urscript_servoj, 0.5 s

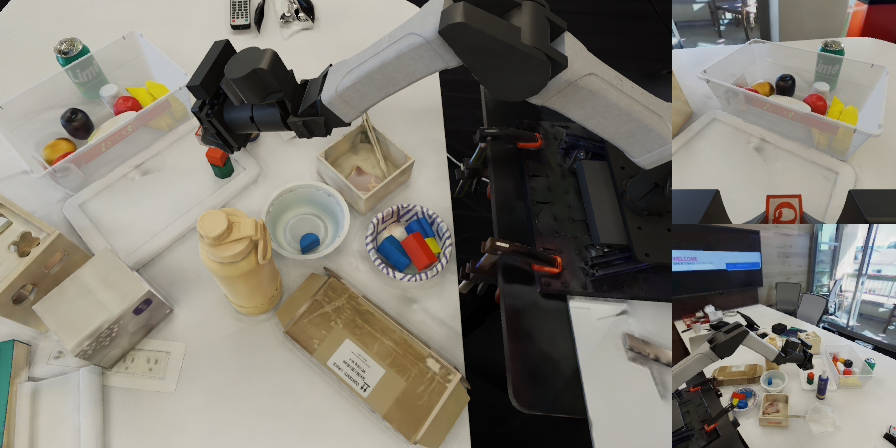R joints -9 155 109 23 5 2, 666 -116 130, 89 -23 -40, -25 -97 0, 25. Camera 424 341 723, 3 -45 -89, -100 -7 0
servoj([-0.1527, 2.7138, 1.8991, 0.3968, 0.0897, 0.0405])
rq_move(170)

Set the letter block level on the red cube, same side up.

servoj([-0.1608, 2.7285, 1.9060, 0.4017, 0.0880, 0.0310])
rq_move(255)
